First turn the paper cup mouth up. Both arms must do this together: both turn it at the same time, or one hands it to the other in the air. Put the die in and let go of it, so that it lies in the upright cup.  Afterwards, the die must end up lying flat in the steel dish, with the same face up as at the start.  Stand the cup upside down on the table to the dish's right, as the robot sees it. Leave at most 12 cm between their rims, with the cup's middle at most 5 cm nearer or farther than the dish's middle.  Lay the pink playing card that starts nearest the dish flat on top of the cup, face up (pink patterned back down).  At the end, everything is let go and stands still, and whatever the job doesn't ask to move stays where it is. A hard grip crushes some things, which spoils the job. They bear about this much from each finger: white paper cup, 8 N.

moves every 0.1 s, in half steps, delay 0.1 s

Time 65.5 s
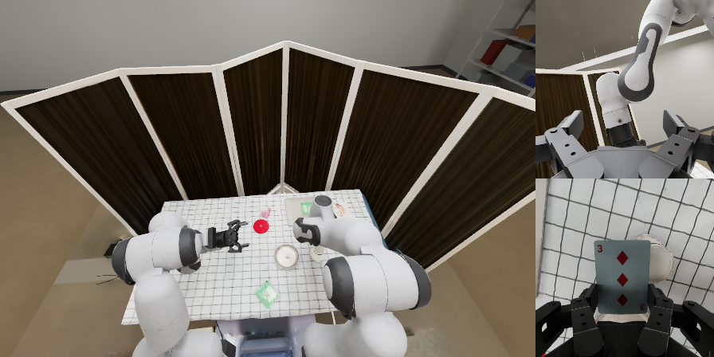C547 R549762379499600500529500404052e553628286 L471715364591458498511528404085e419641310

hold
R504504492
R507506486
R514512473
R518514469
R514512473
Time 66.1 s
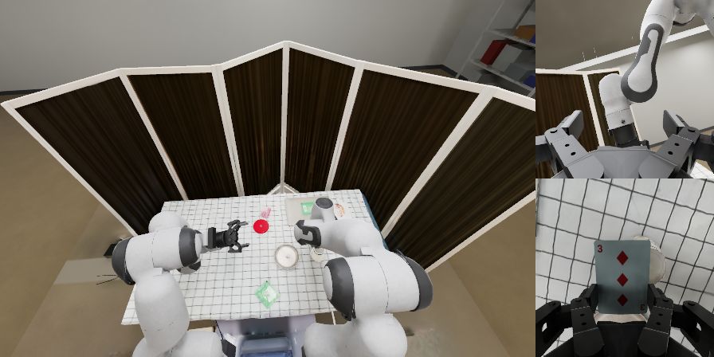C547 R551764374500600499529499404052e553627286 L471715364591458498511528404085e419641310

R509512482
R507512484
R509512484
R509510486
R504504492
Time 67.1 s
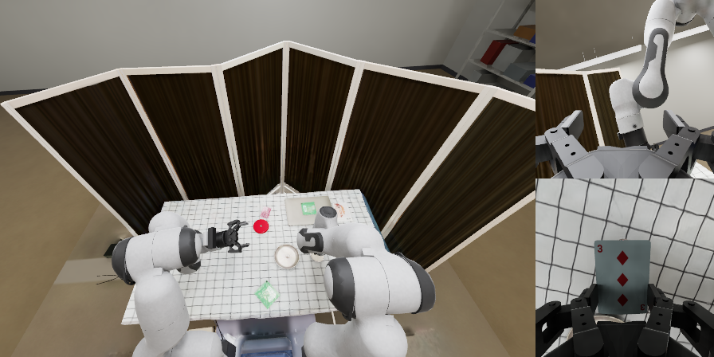C547 R554769370499600499529499404052e554627285 L471715364591458498511528404085e419641310

R502504500
R502504500
R502504500502500498519
R500504500502500498519
R500502498500500500518
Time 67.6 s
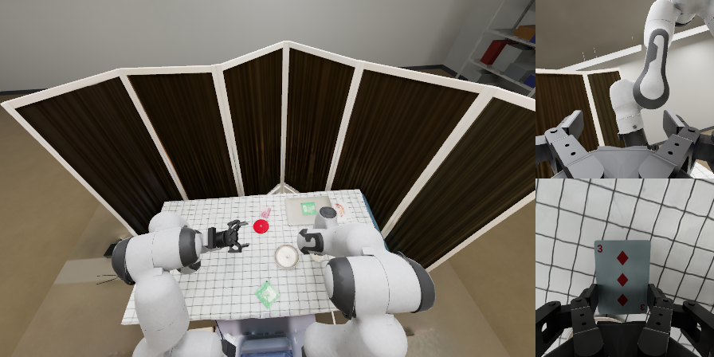C547 R554770370500600500529500404061e554627286 L471715364591458498511528404085e419641310

R500500500500500500509
hold
hold
hold
hold
R502488500500502500515
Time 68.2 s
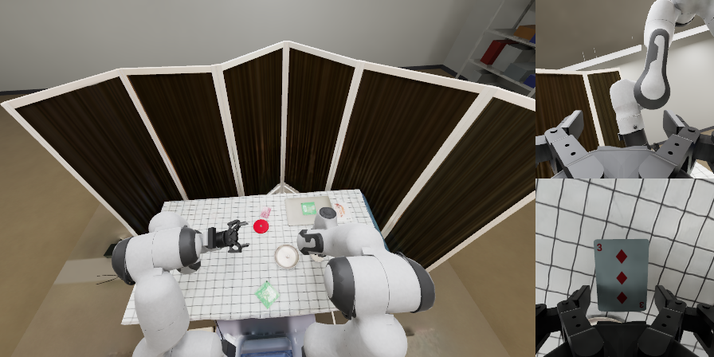C547 R554770370500600500529500404070e554627285 L471715364591458498511528404085e419641310

R500476500500500500515
R500444500500500500513
R498422498
R496418498
R496430496
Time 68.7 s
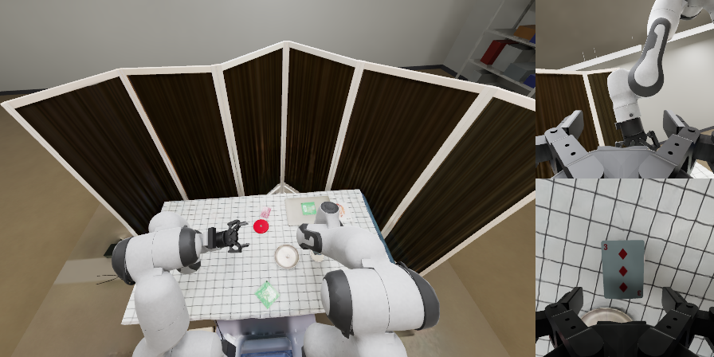C547 R554756370501600501528500404085e550625276 L471715364591458498511528404085e419641310

R498462498
R500480498
hold
hold
hold
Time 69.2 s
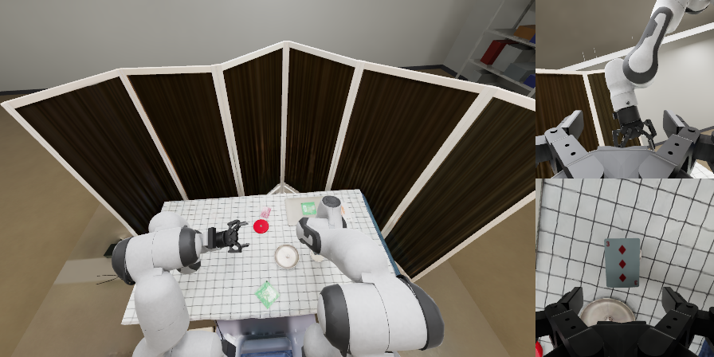C547 R554750370500600500528500404085e547623270 L471715364591458498511528404085e419641310

hold
hold
hold
hold
hold
hold
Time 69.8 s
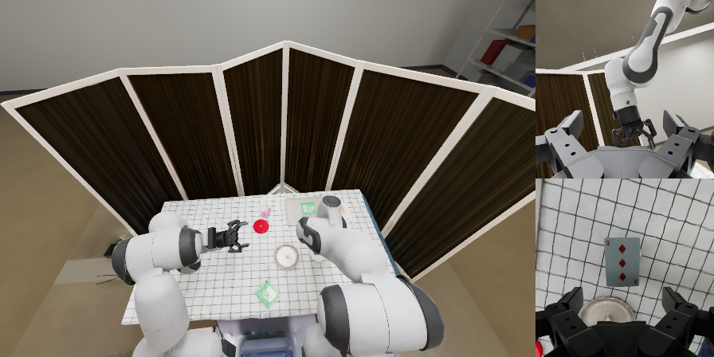C547 R554750370500600500528500404085e547623270 L471715364591458498511528404085e419641310

hold
hold
hold
hold
hold
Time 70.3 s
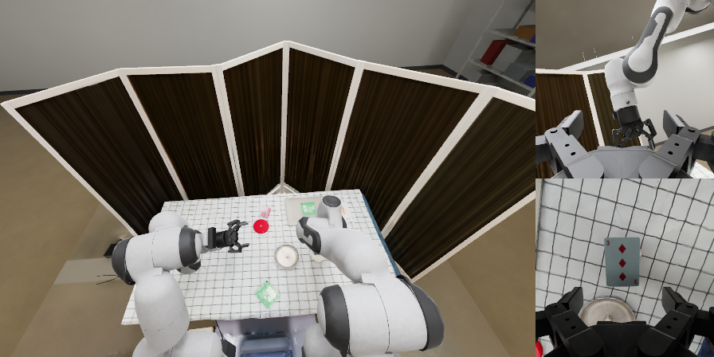C547 R554750370500600500528500404085e547623270 L471715364591458498511528404085e419641310

done
